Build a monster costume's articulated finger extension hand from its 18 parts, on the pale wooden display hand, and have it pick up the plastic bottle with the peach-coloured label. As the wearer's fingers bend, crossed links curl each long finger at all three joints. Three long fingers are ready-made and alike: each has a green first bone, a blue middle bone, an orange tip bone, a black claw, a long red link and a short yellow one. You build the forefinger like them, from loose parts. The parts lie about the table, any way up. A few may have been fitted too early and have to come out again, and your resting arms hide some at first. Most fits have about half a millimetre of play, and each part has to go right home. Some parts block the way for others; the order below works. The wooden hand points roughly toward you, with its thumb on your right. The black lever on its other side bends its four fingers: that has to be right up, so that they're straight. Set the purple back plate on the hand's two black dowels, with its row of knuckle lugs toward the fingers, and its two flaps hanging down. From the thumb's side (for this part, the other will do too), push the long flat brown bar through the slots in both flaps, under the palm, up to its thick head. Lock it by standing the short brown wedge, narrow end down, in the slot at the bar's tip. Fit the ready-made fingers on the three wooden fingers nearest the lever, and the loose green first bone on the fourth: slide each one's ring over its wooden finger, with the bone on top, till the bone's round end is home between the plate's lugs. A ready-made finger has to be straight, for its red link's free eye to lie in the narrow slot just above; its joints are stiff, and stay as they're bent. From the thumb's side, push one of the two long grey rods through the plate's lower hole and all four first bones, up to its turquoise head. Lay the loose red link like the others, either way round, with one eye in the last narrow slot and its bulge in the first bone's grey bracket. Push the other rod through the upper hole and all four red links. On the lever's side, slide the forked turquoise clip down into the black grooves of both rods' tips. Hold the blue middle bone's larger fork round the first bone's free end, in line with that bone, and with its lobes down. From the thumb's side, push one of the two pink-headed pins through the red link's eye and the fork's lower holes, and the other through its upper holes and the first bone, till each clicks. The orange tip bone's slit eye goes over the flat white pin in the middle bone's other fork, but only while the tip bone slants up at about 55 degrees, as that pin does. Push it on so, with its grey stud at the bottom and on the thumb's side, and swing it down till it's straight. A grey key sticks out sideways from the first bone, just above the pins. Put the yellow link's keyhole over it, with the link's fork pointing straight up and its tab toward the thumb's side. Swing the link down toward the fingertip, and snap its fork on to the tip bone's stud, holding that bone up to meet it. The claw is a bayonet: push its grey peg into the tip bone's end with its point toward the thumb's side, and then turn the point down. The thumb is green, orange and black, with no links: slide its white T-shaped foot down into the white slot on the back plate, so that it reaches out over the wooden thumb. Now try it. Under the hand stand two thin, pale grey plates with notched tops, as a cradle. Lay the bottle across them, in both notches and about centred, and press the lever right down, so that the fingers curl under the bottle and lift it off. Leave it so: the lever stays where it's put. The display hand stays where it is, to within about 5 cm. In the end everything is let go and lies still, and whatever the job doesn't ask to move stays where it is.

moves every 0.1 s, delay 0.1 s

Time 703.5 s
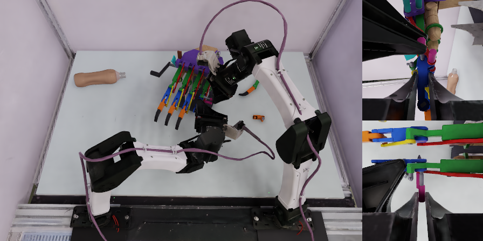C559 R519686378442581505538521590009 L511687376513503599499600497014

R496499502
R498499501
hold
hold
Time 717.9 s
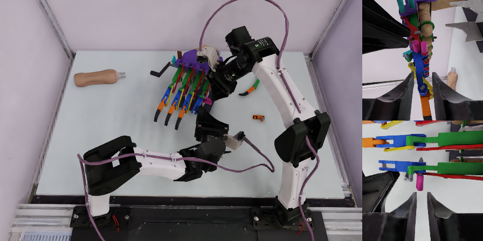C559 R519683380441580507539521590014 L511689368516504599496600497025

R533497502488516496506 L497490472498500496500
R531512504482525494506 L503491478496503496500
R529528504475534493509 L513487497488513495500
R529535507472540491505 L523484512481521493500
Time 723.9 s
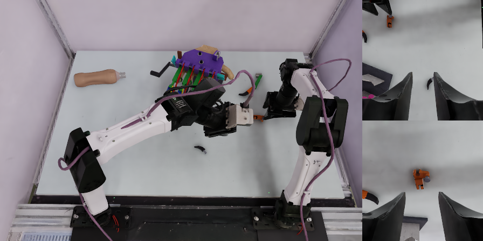C559 R579729389498600501482500402049 L530685349574566512496522403030

R503518505502505498500
R503519504501505498500
R503516503500504498500
R503514503500504498500
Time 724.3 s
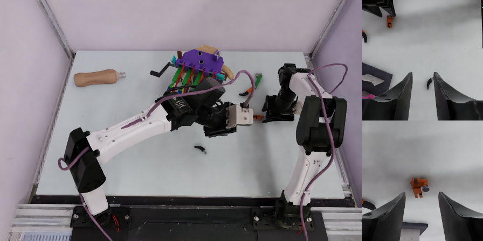C559 R579733389498600502481501402049 L530685349574566512496522403030

R503514503500503498500
R503517501499503498500
R504516500498503498500
R504517501498503498500
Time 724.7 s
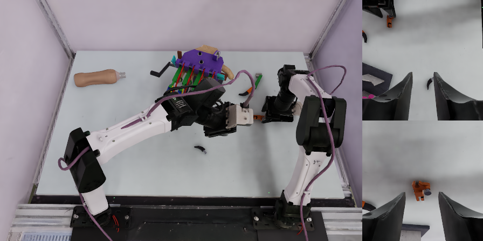C559 R579734389498600503480503402049 L530685349574566512496522403030

R504519500498503498500
R503519499497503499500
R503517498497503499500
R503515499497503499500
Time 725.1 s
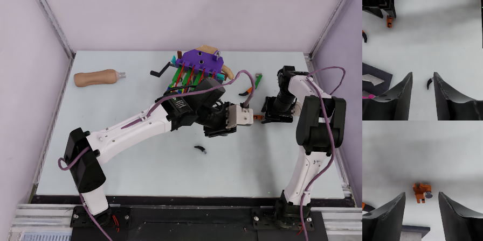C559 R579735390498600504480504402049 L530685349574566512496522403030

R503515499497503499500
R502515498496503499500
R502515498496503499500
R502514497496502499500
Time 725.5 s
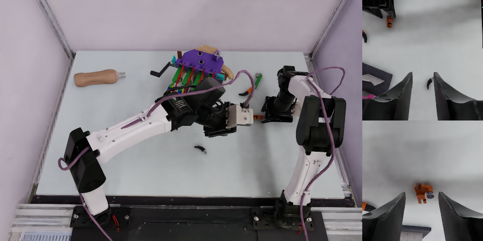C559 R579736390498600505479504402049 L530685349574566512496522403030

R502511498497501499500
R502506499
R502501500
hold
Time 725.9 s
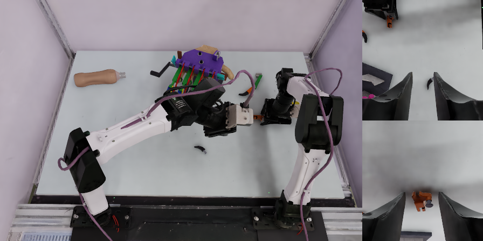C559 R579739390498600502478501403049 L530685349574566512496522403030

hold
hold
R501501499
R500503500
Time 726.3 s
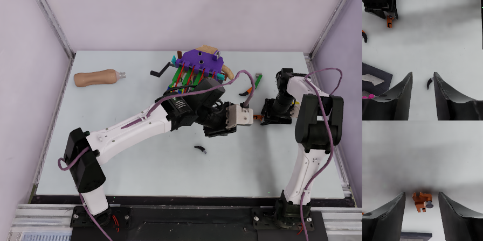C559 R580739390499600502478502403049 L530685349574566512496522403030

R500503499
hold
hold
hold
hold
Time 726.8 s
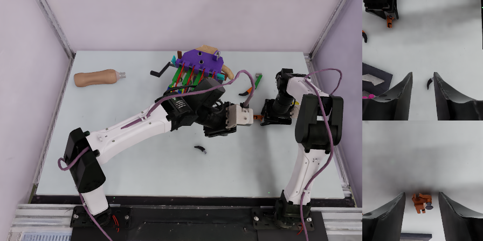C559 R580740390499600502478502403049 L530685349574566512496522403030

R500502500
R500503500
R500503500
R500502500
R500502500500500500460
R500502500500500500460
R500502500500500500463
R500502500500500499473
